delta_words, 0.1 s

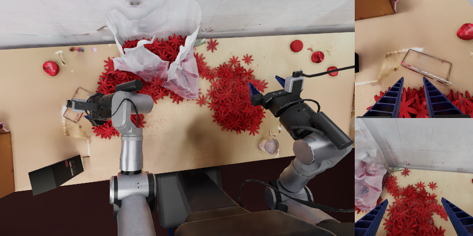R 373 642 163, -21 57 79, 97 2 24, 103. L -284 807 64, -77 64 -3, 1 7 100, 39. Camera 892, 10 99 5, 99 -10 0

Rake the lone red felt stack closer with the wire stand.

L left 12 up 3 near 14 tipaway 1 cw 12 tipright 1 close 2
